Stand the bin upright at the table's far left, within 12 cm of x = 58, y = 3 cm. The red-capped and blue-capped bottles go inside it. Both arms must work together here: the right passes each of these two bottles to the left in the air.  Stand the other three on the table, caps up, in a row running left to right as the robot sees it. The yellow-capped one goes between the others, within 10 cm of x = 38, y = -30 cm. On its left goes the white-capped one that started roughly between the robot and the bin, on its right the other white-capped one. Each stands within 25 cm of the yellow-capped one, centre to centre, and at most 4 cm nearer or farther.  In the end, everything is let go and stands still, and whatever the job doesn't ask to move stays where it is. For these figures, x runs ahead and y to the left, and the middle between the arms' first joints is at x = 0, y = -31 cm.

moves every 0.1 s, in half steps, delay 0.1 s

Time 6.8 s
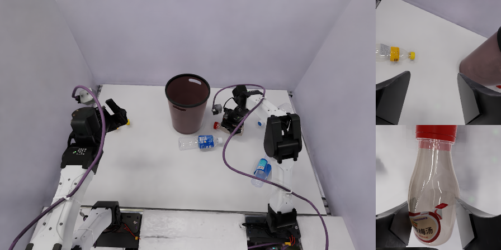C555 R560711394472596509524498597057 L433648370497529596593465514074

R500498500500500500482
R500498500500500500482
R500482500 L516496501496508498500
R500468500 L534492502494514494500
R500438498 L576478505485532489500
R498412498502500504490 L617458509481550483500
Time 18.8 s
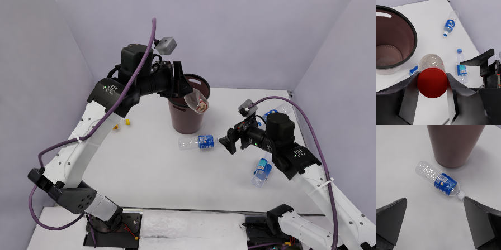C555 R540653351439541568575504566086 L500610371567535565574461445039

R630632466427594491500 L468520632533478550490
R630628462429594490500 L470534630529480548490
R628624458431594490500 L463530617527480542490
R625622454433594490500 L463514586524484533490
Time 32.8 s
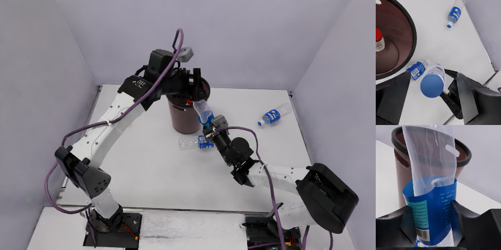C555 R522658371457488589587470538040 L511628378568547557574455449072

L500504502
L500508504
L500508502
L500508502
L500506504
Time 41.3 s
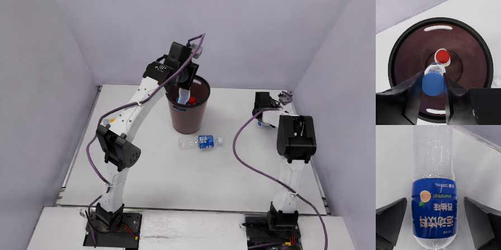C555 R617707413575549544551499414086 L501644409529561573590509457031

R494516498496494504500 L500568526501504512490
R494514496496494502500 L497554520504504508490
R494512496496494502500 L499536514506504504490
R496510496 L497512510512502499490
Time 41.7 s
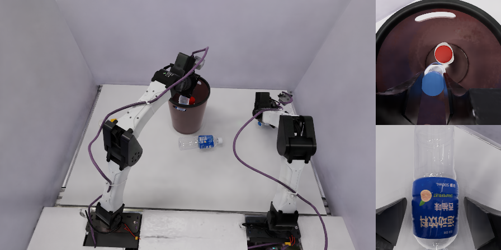C555 R617708413574549545552499415086 L501660411526568569588513455031

R498504500 L495488508514502497490
L490496503510502499490
R500496502 L492498504506502502490
R502496502 L490496503
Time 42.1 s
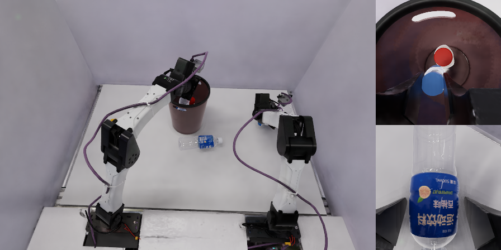C555 R616709412573551546554499416086 L502662412527564572588513455031

L490498501
L488498499
L490498499
L490498499
L488498499
L490498499
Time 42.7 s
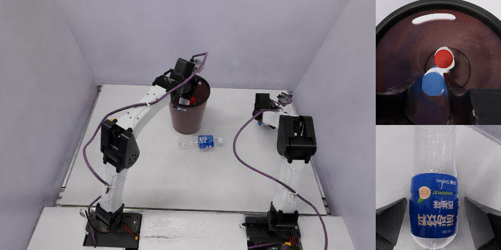C555 R617709412573551546554499416086 L502662413527563572588514455031

L490498497
L492498499
L494498496
L496498496
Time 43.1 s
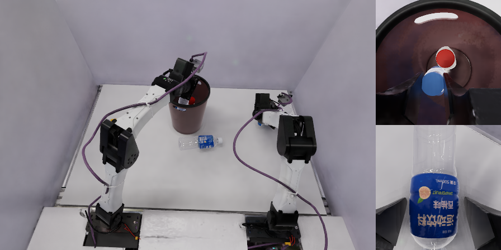C555 R617709412573551546554499416086 L501662413527563573588515455031

L498498496
L500498494
L500498494
L500498494
L500498496
L502498496
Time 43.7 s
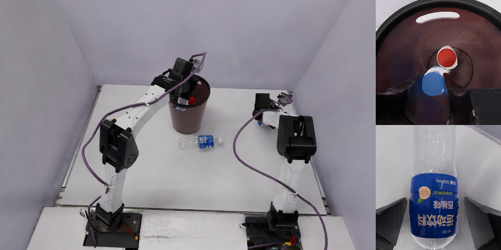C555 R617709412573551546554499416086 L500662413527564572588515454031

hold
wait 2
R500498500502500500460 L502498498500500498536
R500498500502500500460 L502498498500500498536
R500498500502500500463 L502498500500500498532
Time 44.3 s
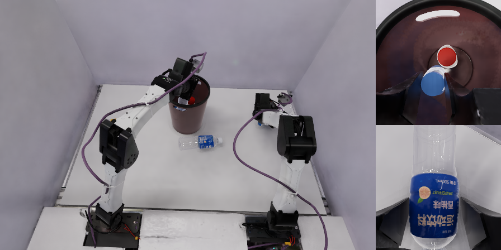C555 R617709412573551546554499416064 L500662412526565572588515454049

R500498500500500500482 L504492504
R500498500500500500483 L506490506506500496500
R500498500500500500483 L506490506506500496500
L506488506506500496500
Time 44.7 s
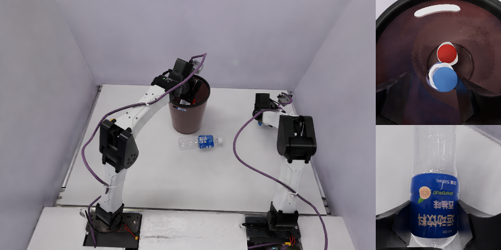C555 R617709412573550546554499416055 L499663412526566571587515454066

R500484500 L508474507506500496500
R500468498 L510462507506500496500
R498440498 L512446505
R496410496500502504490 L514434505
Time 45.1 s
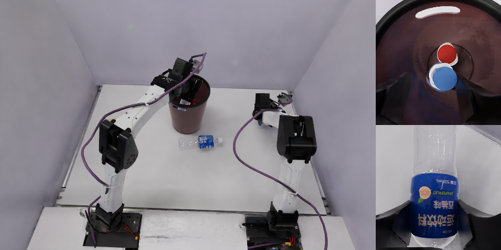C555 R617709412573551546554499416055 L500660412526564572588515454066

R483396491501504518490 L514450499
R471392486502506530490 L512482495490500505500
R448404469499510552490 L522506473486506501500
R431426450492512569490 L537508452486512497500
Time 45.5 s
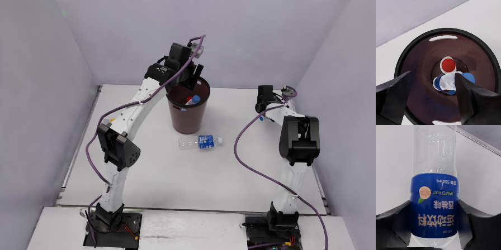C555 R615697413571555545552502415055 L501643414530556578589514456066

R412444433485516583490 L561504422491520487500
R399454420480520591490 L580486401499526478500
R388458413476524598490 L586472400506528472500
R380458409474526602490 L587456422516524465500
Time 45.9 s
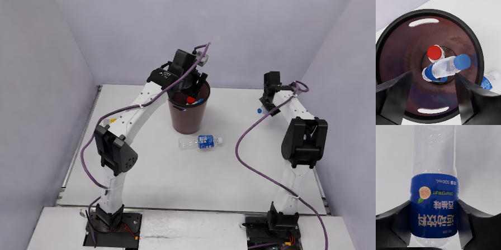C555 R605688409551576540543518411055 L506646402536561571585510448066

R376460408470526602490 L573466455514518469500
R374464410466526602490 L559488474511514477500
R370466416462528603490 L546498491505508484500
R371472422460528603490 L532504496503506490500
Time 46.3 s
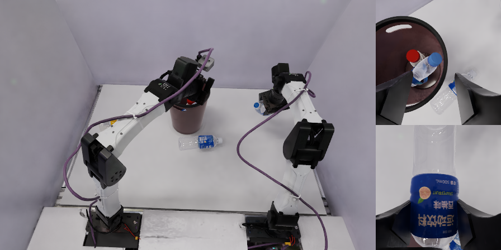C555 R591679401517594530522526406055 L514642393549551571581503442066

R373484428456526601490 L526498498501504492500
R378490434454524599490 L522496499502504494500
R390492447457522589490 L520498497500504494500
R403492458461520581490 L520498495500504496500
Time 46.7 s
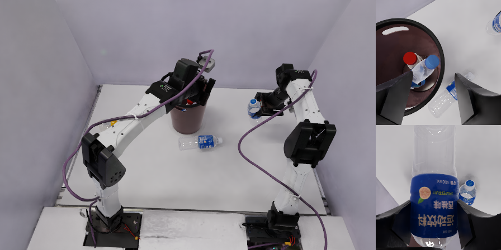C555 R577676395480596518501519402055 L515642394550549571581502441066

R422512465468516564490 L518500497
R438536468469512552490 L512502497
R458552475474508536490 L508502501
R471544488488506525490 L502502504
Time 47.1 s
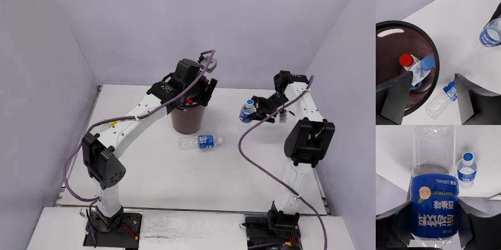C555 R569678391457590509491506401055 L517641393552548570580501440066

R480538495493504518490 L500504504
R482536493493502516490 L500504504
R482520495495502514490 L500504504
R482516493495502514490 L500504504
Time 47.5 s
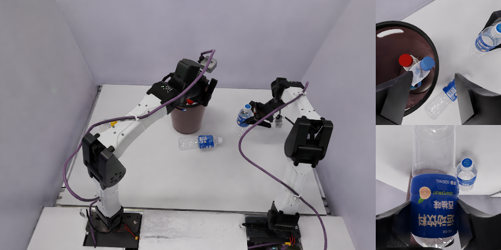C555 R568685391454589508490504401055 L517641393552548570580501440066

R481510489491502515490 L500504504
R483508487491502513490 L500502504
R485508485489502511490 L500502504
R485508483489502511490 L500504504
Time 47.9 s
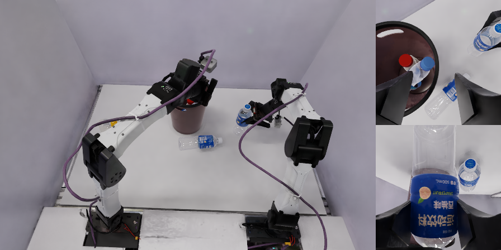C555 R567686392453588510490506401055 L518641393552548570580501440066

R485508483489502511490 L500504502
R485508483489502511490
R487508483489500509490
R489506483490500507490
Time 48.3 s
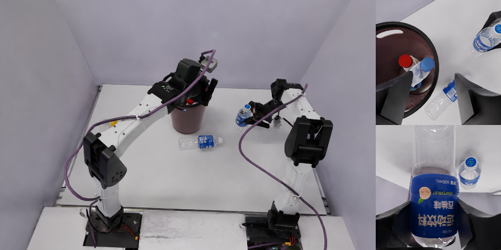C555 R567686392451587510489505401055 L518642393552548570580501440066

R491506487490500503490
R493506486492500502490
R495506488492500501490
R498506492
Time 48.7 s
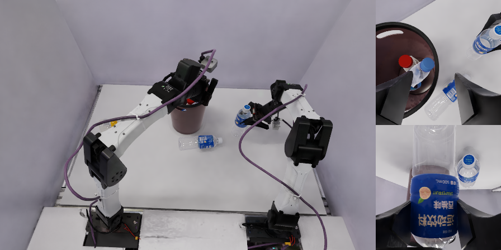C555 R566686391449586508488503401055 L518641393552548570580501440066

R500504494
R502504496
R502504500
R502504502
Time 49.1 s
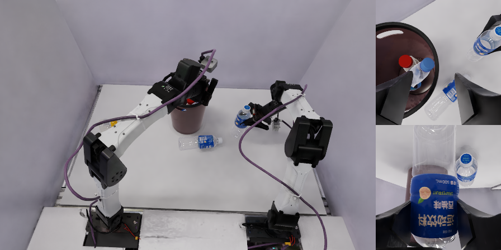C555 R566686390448585506488500401055 L518641393552548570580501440066

R502504502
R504504502
R504504502500500498532 L498502500500500500520
R502504502500500498532 L498502500500500500520
R500502502502498498527 L498502498500500500515
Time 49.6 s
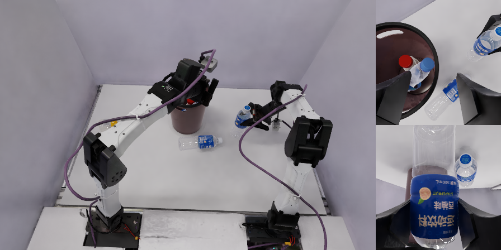C555 R566687389449586505488499401071 L518641393552548570580501440078

R498490506
R499482508508500501500
R499482508508500501500
R499482508508500501500
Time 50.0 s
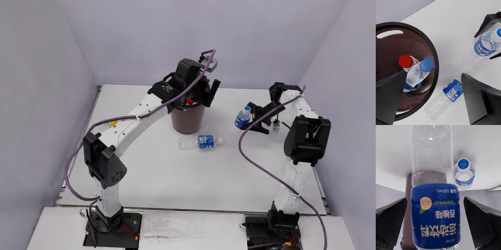C555 R566689389450586503488497401085 L518641393552548570580501440085

R514476505508500501500 L496502496500506500500
R532470502508500501500 L492502495500514500500
R566458496508498501500 L483500485500530502500
R600446492506498500500 L475494478502544500500
R607432485512502499500 L468488474504554500500
R595432478512506499500 L470484466506562498500
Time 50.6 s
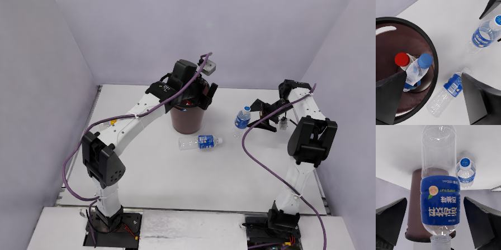C555 R576683390450586509486502401085 L516645392559552562573500431085

R558448470510504501500 L486492467508558498500
R531440476514504501500 L498510464506552498500
R511444485516500499500 L514528473504538498500
R501456488512500501500 L525534486504526498500
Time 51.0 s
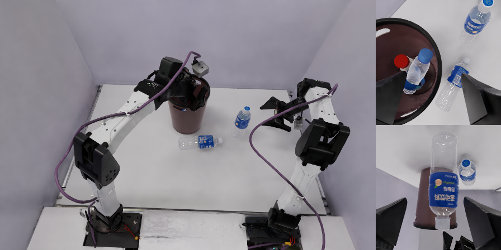C555 R587677388452586515482507402085 L513647390572551548556500417085

R497478490506498502500 L530528500506516496500
R498490492 L531526508508510496500
R498492492 L529532512506508496500
R499492492 L527538512502506498500
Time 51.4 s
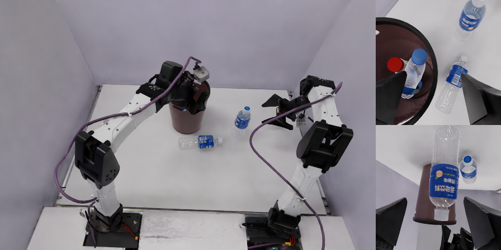C555 R587674388453586517482510402085 L514650390575549545551500414085

R499492492 L527536508502506498500
R500492494 L524530504502506498500
R500490494 L522522499500506498500
R498492496 L518516499500506500500
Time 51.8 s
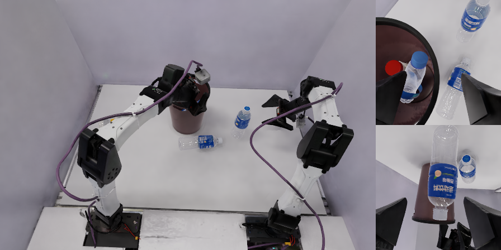C555 R587674387452586517483510402085 L516654392575549545551501414085

R498496498 L516514499
L514514497
L514510497
L514508497
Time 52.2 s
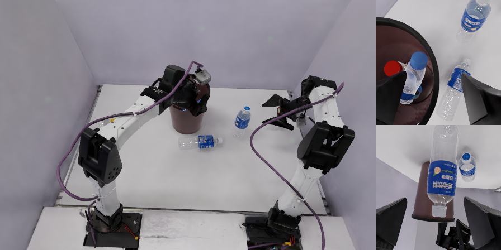C555 R587672387451586518483511402085 L516655392575549545551501414085

R500504500 L512508497
L510504497
L504498500
L502494500
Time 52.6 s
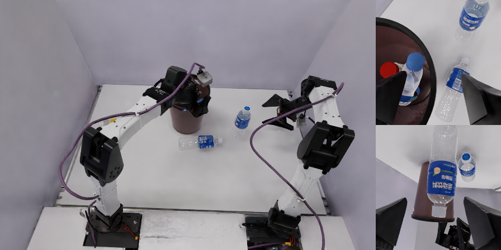C555 R587672387451586518483511402085 L518657391576549543549500413085

L500496500
hold
hold
hold
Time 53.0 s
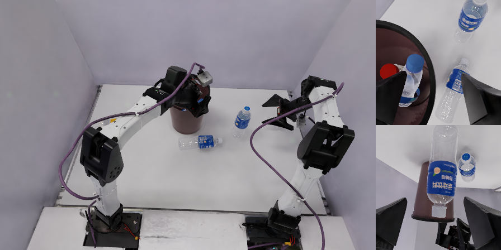C555 R587672387451586518483511402085 L518656391576549543548501413085

hold
L498498500500500500460
L498498500500500500460
L498498500500500500460
L498498500500500500460
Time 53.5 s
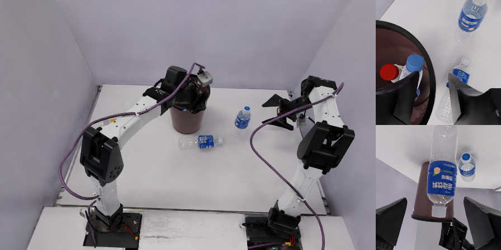C555 R587672387451586518483511402085 L518656391576549543548501412045

L498498500500500500460
L498498500500500500474
L498500500500498500495
hold
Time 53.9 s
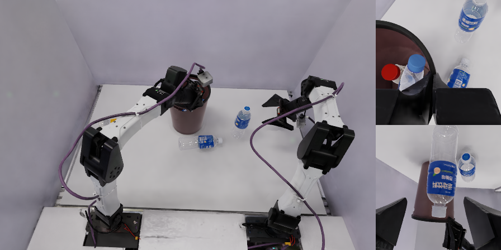C555 R587672387451586518483511402085 L518656391576549543548501412006

hold
L500484500
L500468498
L492448504
L485432511500496500496
L456436539500490500496
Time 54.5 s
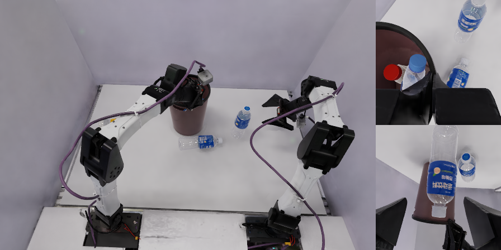C555 R587672387451586518483511402085 L518653391576550542548500412005

L432444562502486500496
L392448597506478498496
L365450621508472499496
L356456625512470499496
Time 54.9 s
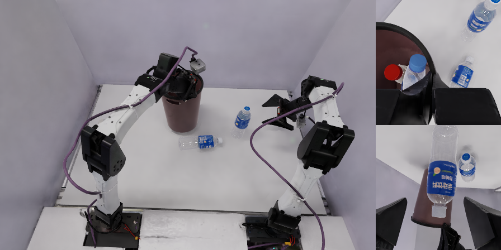C555 R587672387451586518483511402085 L508649399572552546555496417005

L357458621514472501496
L361468613514476501496
L363472609512476501496
L368482600514478501496
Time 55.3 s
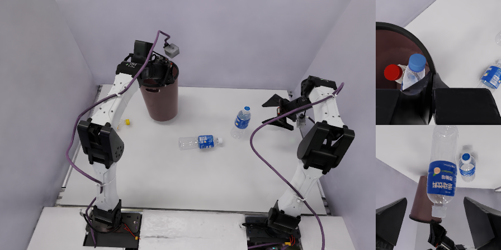C555 R587672387451586518483511402085 L484648419562552558570496428005

L373490590514478503496
L400496568512484503496
L423496557514488503496
L458494537516496503496
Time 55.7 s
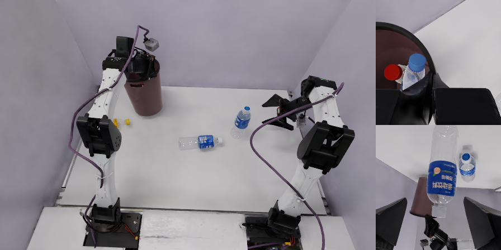C555 R587672387451586518483511402085 L465652432554553566579496439005

L481500523516498503496
L491508519514500503496
L491514513512500501496
L490514507506498502496
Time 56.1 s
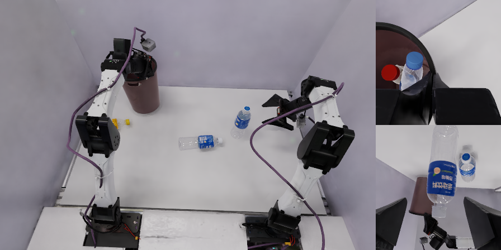C555 R587672387451586518483511402085 L462654435553550568579499439005

L490516505
L490514503
L490512501
L490512499
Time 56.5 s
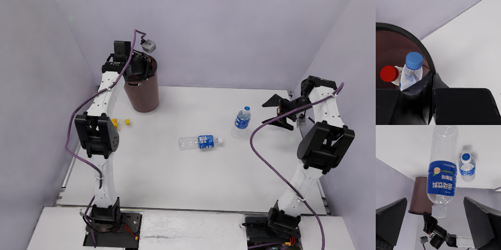C555 R587672387451586518483511402085 L462654436554548570579501439005

L490512497
L490512497
L490512497
L490510497
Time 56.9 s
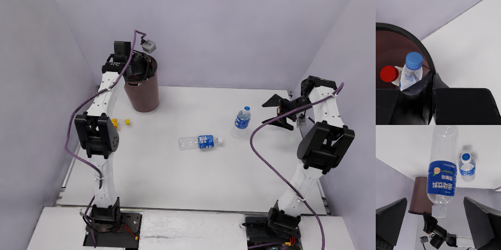C555 R587672387451586518483511402085 L462654436554548570579501439005

L490510499
L490510499
L490510499
L490510499
L492510499
L492510499
L492510499
L492508499
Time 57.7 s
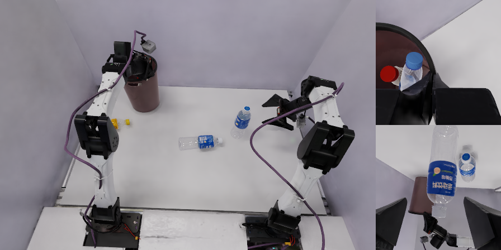C555 R587672387451586518483511402085 L462655436554547570579501439005

L494508498
L494508498
L496508498
L496508498
L498508498
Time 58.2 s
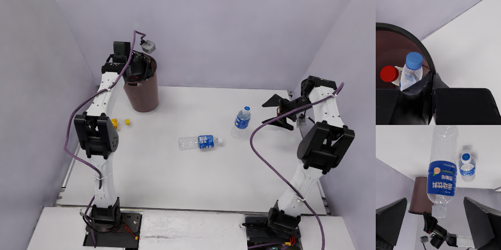C555 R587672387451586518483511402085 L462655436553548570579502439005

L498506498
L498506496
L498506498
L498506498
L500506498
L500506498498500500540
L500504498498500500540
L500498502502500500540
L515480511512506497540
